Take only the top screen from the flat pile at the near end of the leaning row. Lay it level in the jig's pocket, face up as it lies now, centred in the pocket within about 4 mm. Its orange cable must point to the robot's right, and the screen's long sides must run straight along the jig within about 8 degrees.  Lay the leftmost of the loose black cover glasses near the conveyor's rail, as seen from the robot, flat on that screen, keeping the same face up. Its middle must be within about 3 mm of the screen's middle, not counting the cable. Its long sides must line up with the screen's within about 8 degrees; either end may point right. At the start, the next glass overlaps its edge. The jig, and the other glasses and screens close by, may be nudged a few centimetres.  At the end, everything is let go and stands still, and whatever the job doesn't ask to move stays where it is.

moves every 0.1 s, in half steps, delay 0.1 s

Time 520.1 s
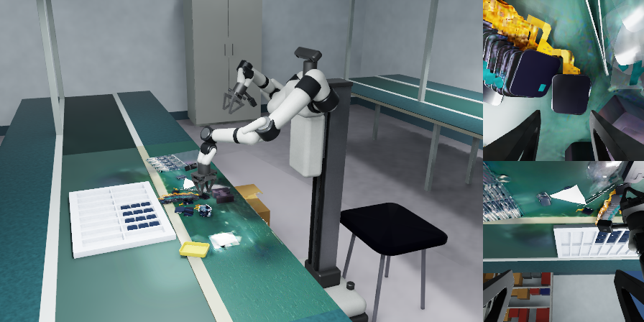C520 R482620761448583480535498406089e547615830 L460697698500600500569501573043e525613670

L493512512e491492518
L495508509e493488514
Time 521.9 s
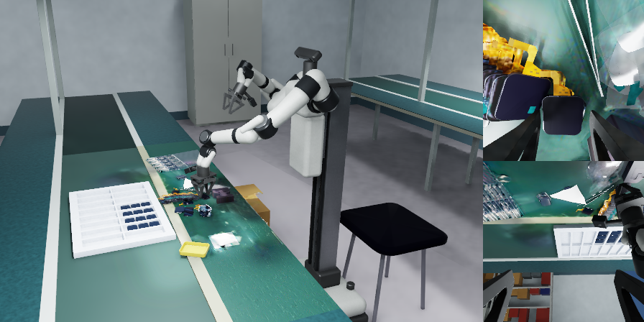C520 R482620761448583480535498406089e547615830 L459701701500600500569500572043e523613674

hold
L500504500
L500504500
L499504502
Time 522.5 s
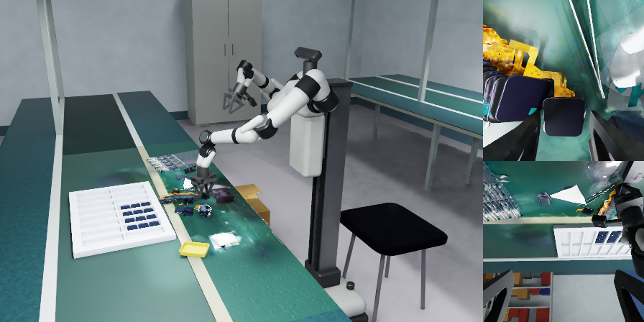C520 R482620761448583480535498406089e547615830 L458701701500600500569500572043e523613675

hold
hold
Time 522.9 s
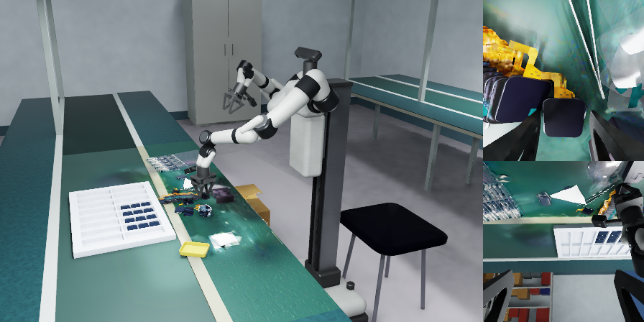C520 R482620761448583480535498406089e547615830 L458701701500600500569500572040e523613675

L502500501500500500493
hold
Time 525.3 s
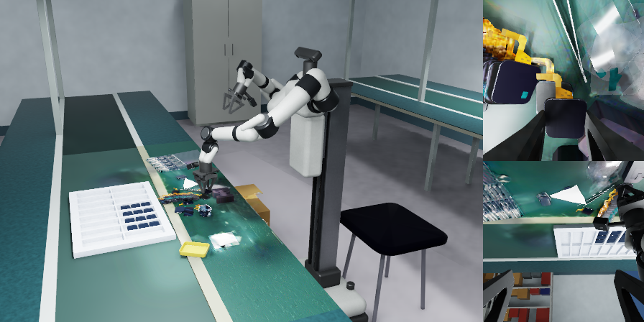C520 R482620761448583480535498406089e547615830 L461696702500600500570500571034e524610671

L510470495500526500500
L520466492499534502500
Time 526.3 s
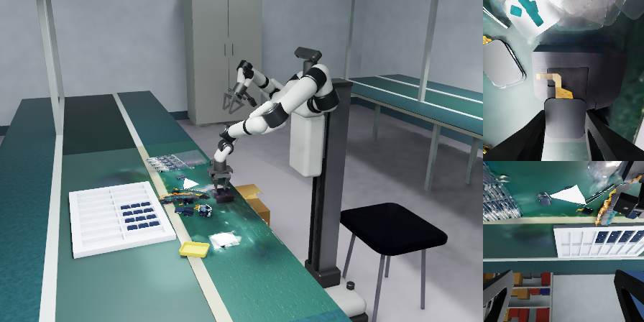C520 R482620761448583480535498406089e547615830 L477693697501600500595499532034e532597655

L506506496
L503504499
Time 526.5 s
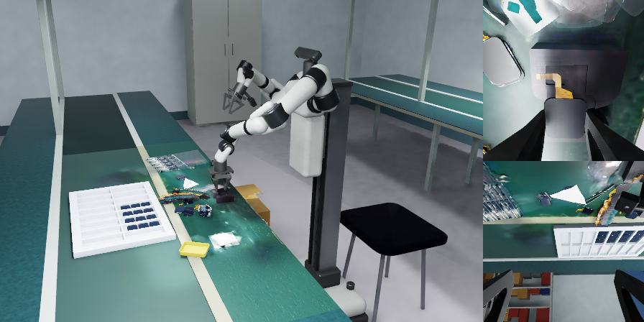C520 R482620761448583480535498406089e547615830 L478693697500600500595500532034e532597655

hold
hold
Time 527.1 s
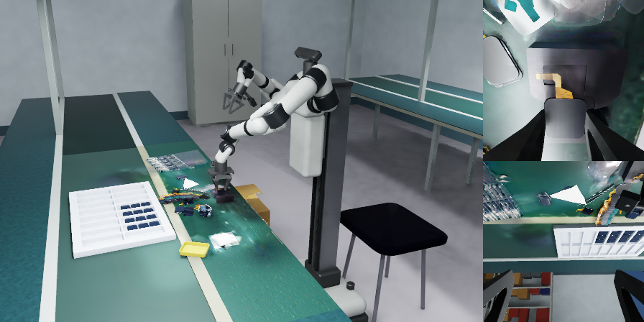C520 R482620761448583480535498406089e547615830 L478694697500600500595500532034e532597655

L510508495
L510508495
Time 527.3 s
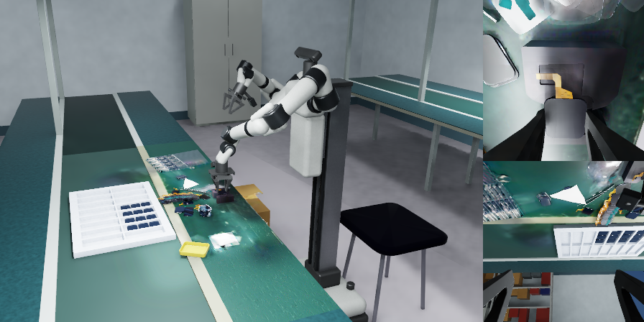C520 R482620761448583480535498406089e547615830 L479695696500600500595500532034e533598654

L508506496
L503504497
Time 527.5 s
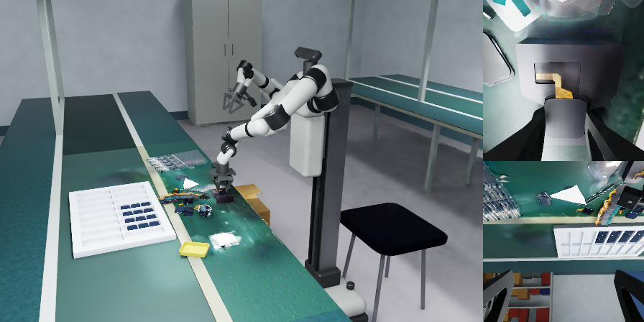C520 R482620761448583480535498406089e547615830 L480695696500600500595500532034e533598654

hold
hold
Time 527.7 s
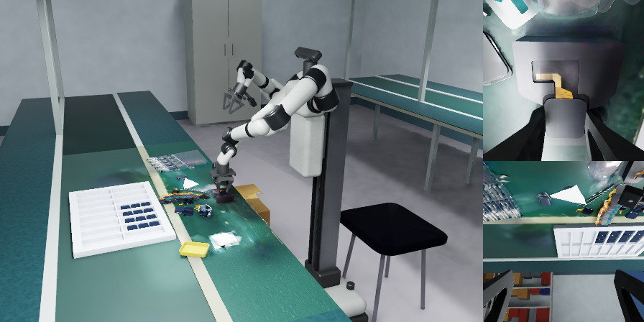C520 R482620761448583480535498406089e547615830 L480696696500600500595500532034e533598654

hold
L500500500500502500514
L500498500500502500505
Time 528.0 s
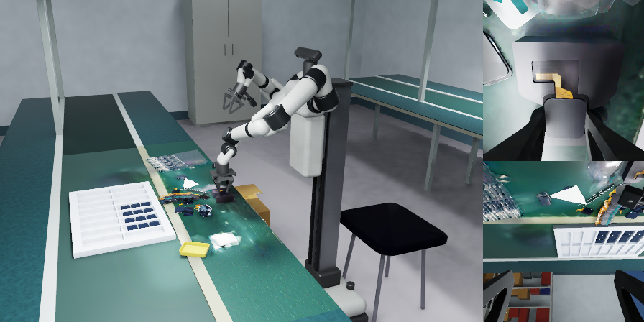C520 R482620761448583480535498406089e547615830 L480696696500600500595500532036e533598654

L500476500
L500452500
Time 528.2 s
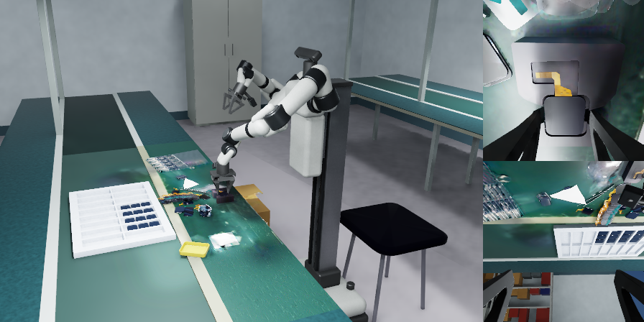C520 R482620761448583480535498406089e547615830 L480695696500600500595500531041e533598653

L500426500500500500509
L499414497500498500510
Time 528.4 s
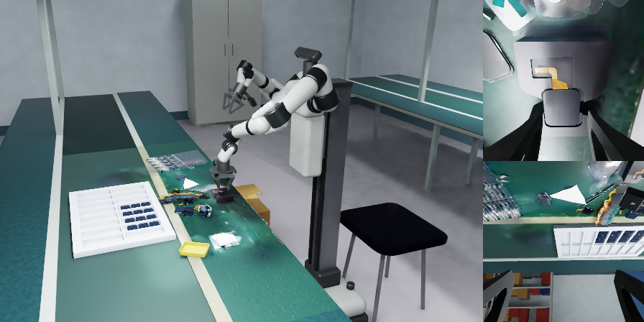C520 R482620761448583480535498406089e547615830 L481691696500600500595500530041e534595653

L500430496500498500507
L501454496
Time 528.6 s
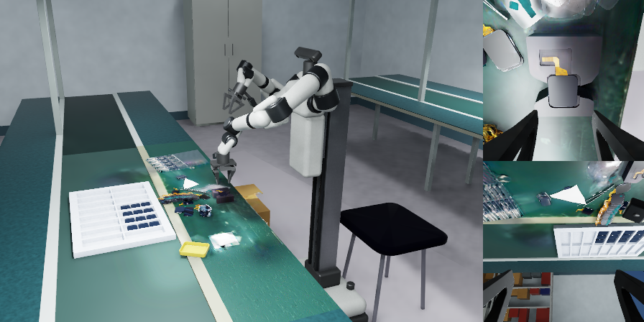C520 R482620761448583480535498406089e547615830 L480682696499600500595501530048e535590651

L505480498
L506492502
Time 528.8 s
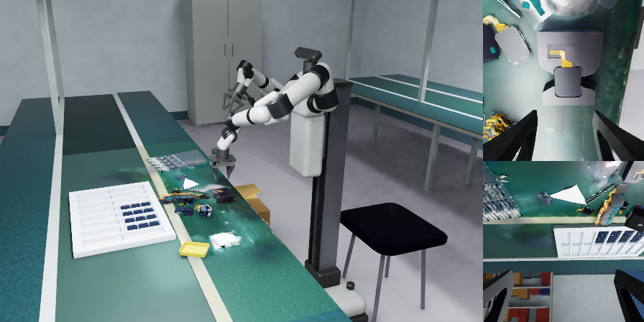C520 R482620761448583480535498406089e547615830 L479679696498600500595502530049e535587651

L506498502
L506498500
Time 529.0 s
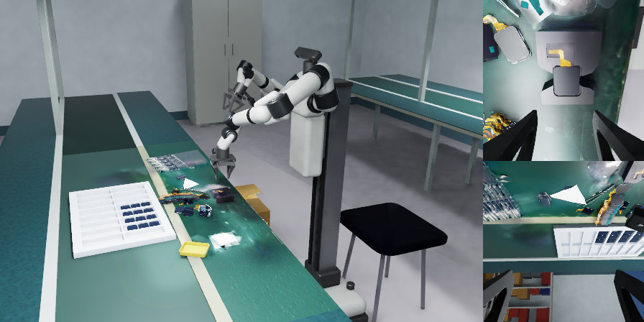C520 R482620761448583480535498406089e547615830 L480678696498600500595502530049e535587651

L506498502
L506500502
hold
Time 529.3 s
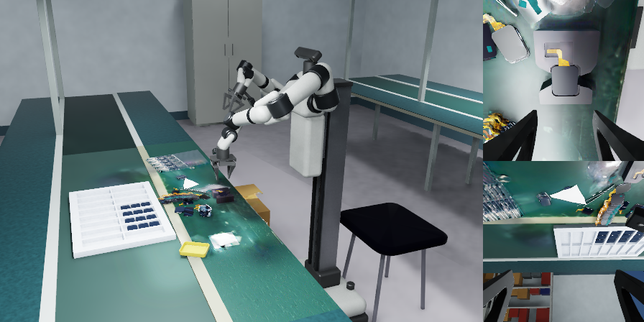C520 R482620761448583480535498406089e547615830 L480679696499600500595501530049e535587651

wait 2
L491498501e499500502
L469496503505502504500e497504501
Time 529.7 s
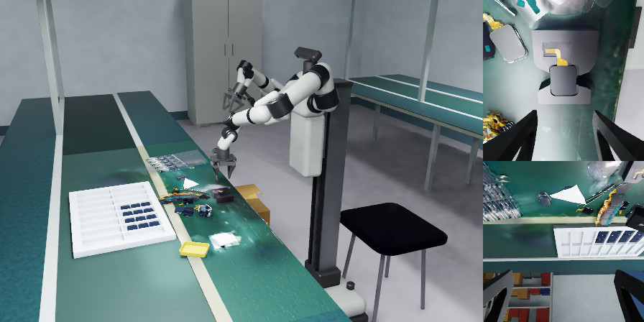C520 R482620761448583480535498406089e547615830 L481678696500600500595500531049e535587651

L436492500510506512500e497508501
L408488496513510518500e496512500
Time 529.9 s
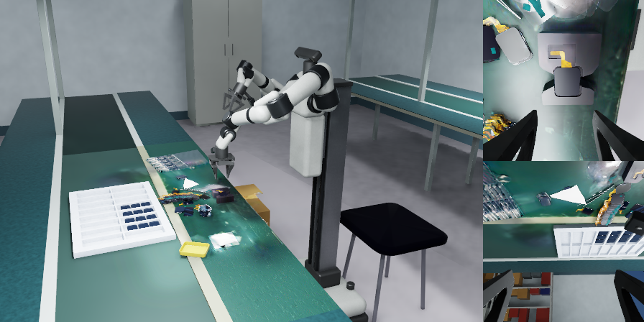C520 R482620761448583480535498406089e547615830 L477677696498600502595501530049e535587651

L397486485513512518500e493518502
L391484472511516517500e493522502
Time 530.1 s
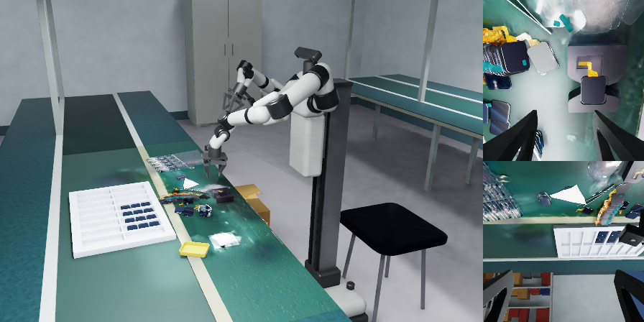C520 R482620761448583480535498406089e547615830 L467675696492599508596506527049e535588651

L398484460505520515500e493524502
L412492444500522511500e492524504
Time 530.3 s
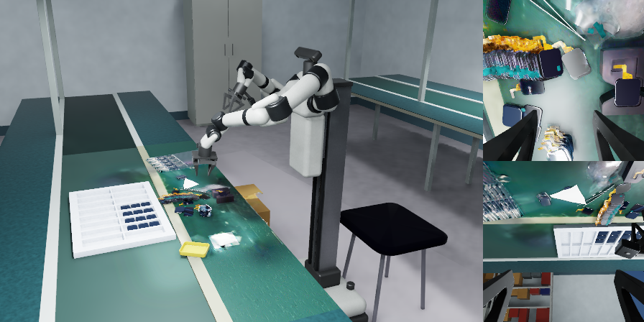C520 R482620761448583480535498406089e547615830 L456673692487598512597511521049e534590651

L432500430496522505500e492524504
L452510416490522498500e495526502
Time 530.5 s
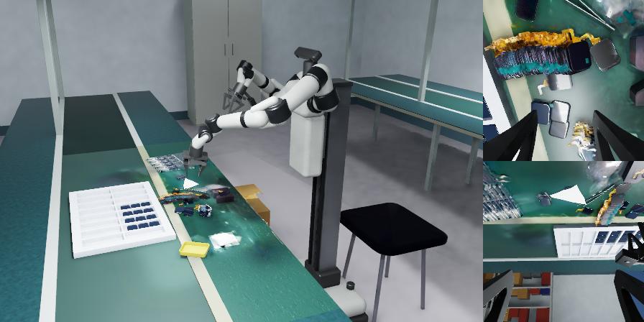C520 R482620761448583480535498406089e547615830 L447671686484598513598514513049e534592651

L473518407486522493500e495526502
L494526408485520488500e495524502
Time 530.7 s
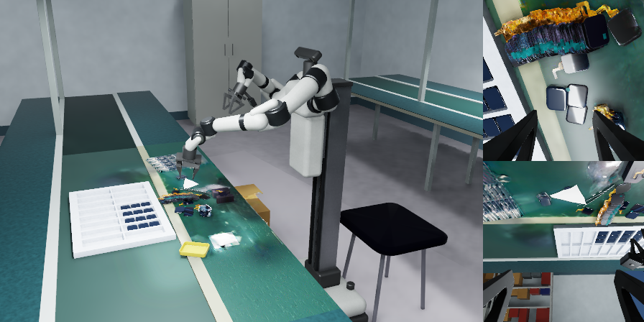C520 R482620761448583480535498406089e547615830 L442672677486598510599514505049e533594651

L509532412485516484500e497522503
L516532423487514484500e497518503
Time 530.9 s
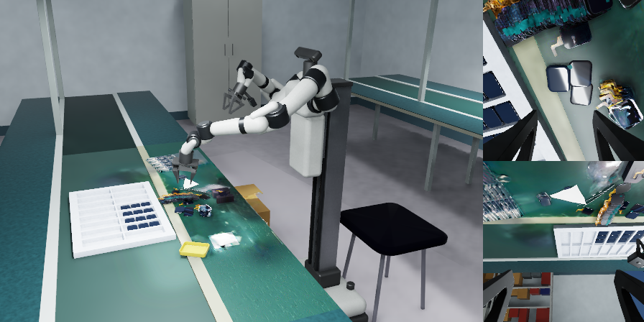C520 R482620761448583480535498406089e547615830 L442674668491599506600509498049e533596651

L519526443488510485500e497514503
L514518467493506491500e497510503
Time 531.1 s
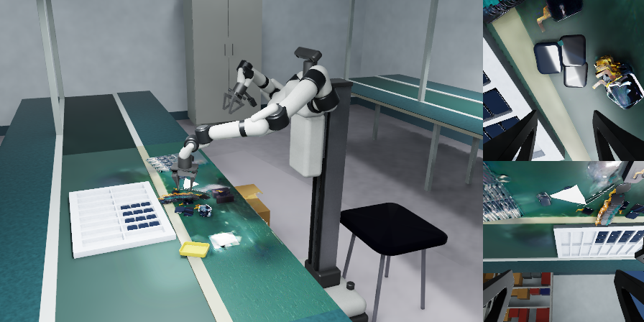C520 R482620761448583480535498406089e547615830 L444676660497600502600503494049e533598651

L503508491497504497500e499504504
L500504500
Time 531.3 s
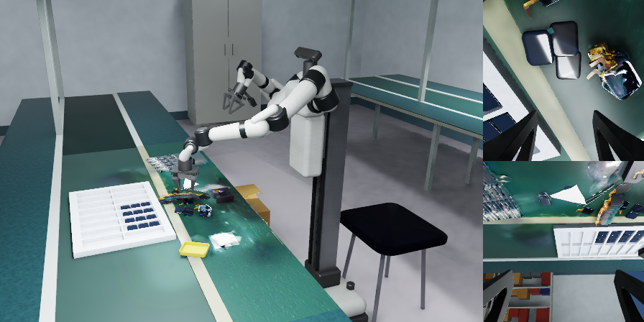C520 R482620761448583480535498406089e547615830 L445677658499600500600501493049e532598651

hold
L501504498
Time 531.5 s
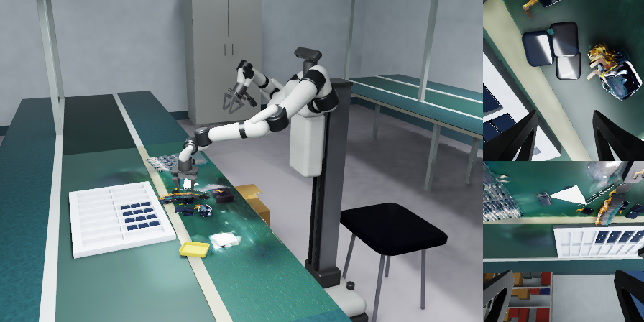C520 R482620761448583480535498406089e547615830 L445677658499600500600501493049e532599651

L501504498
L501504496
hold
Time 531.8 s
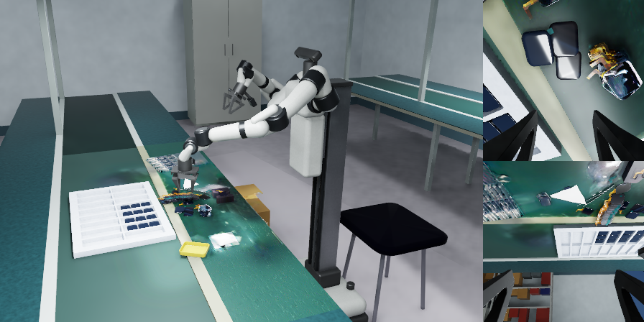C520 R482620761448583480535498406089e547615830 L445677658499600500600501492049e532599651

hold
hold
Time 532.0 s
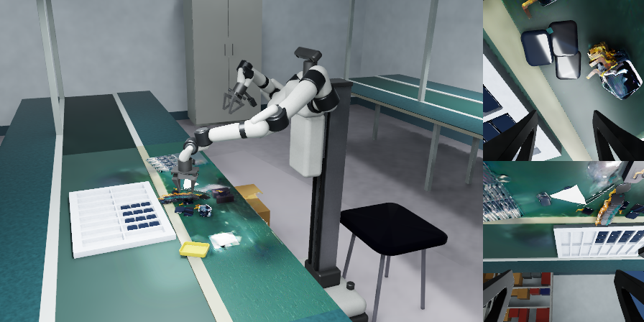C520 R482620761448583480535498406089e547615830 L445678658499600500600501492049e532599652

L500516500
L500530500
L499548502
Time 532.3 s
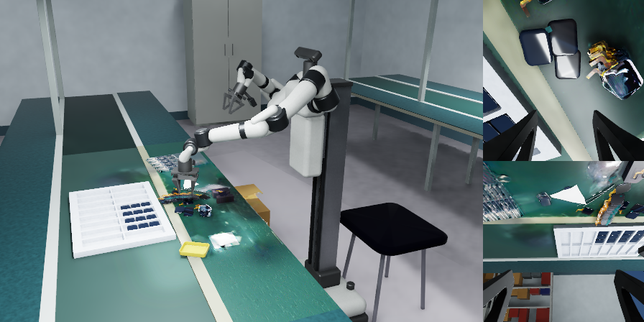C520 R482620761448583480535498406089e547615830 L445679657500600499600500492049e532599652

L497556503
L498546506
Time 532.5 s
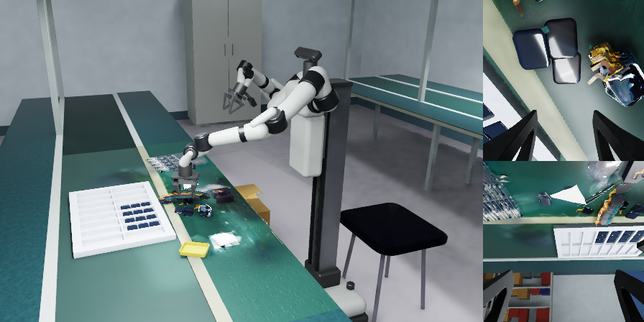C520 R482620761448583480535498406089e547615830 L445684657500600499600500492049e531602654

L497532508
L494514504
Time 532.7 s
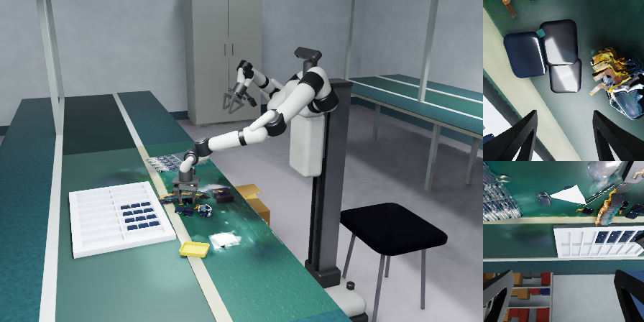C520 R482620761448583480535498406089e547615830 L446689657501600500600499492049e530604655

L495506502
L496500500
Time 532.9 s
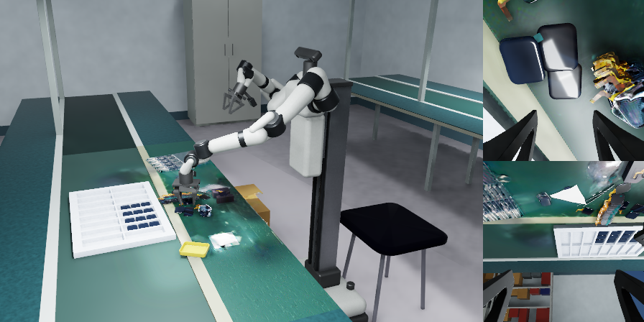C520 R482620761448583480535498406089e547615830 L446691658501600500600499492049e530605656

L494498500
L494498498
L494498498
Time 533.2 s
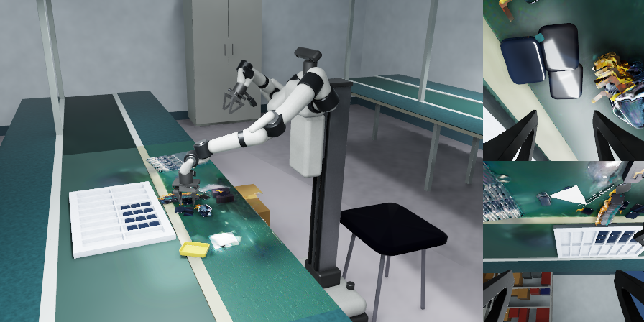C520 R482620761448583480535498406089e547615830 L446691658501600500600499492049e530605656

L494496500
L496498499
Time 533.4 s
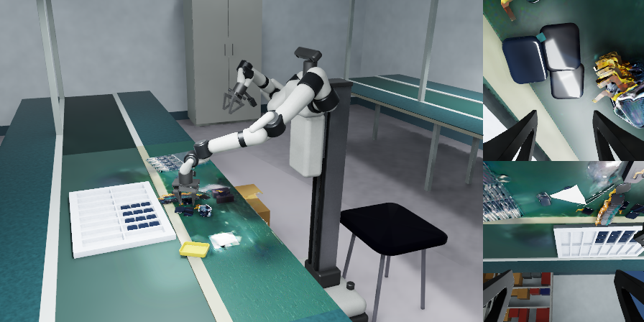C520 R482620761448583480535498406089e547615830 L445691658500600500600500492049e530605656

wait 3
L502510501
L502522501500498500500
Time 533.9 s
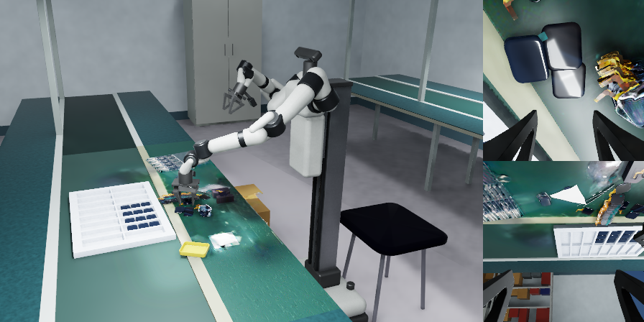C520 R482620761448583480535498406089e547615830 L445691657500600500600500492049e530605656

L506542502500494500500
L509556503501494498500
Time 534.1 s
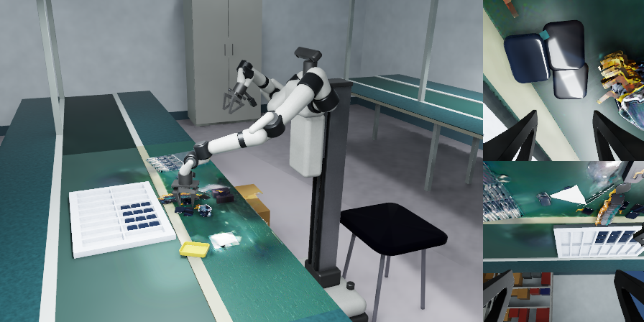C520 R482620761448583480535498406089e547615830 L445693657499600499600501493049e529606657

L511548506
L508534507
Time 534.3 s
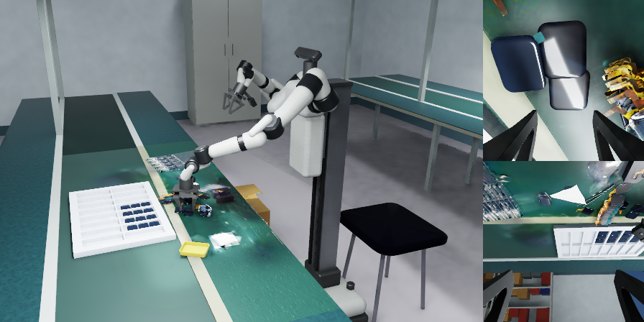C520 R482620761448583480535498406089e547615830 L446698657500600499600500495049e529609659

L502518507
L500512504
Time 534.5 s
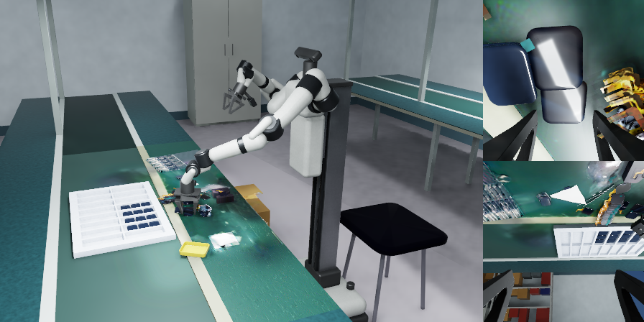C520 R482620761448583480535498406089e547615830 L446701658500600500600500495049e528610660

L501508503
L502506501
